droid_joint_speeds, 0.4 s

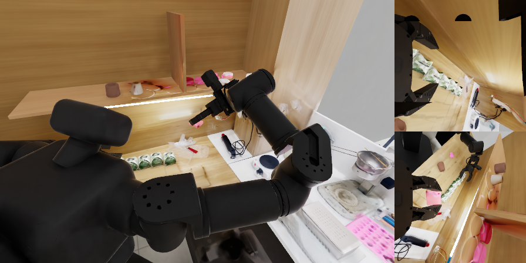R joints -96 -57 69 -107 -69 58 47, 485 -77 360, 13 70 -70, 98 -19 -2, 47. L joints 29 16 37 -150 14 64 -38, 372 333 117, 77 -24 -59, -27 -96 3, 108. Camera -157 -373 799, 74 33 -58, 41 -91 0

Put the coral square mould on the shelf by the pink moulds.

[-0.46, 0.37, 0.15, 0.83, 0.50, 0.03, 0.74, 0.97, 0.00, 0.00, 0.00, 0.00, 0.00, 0.00, 0.00, 0.00]
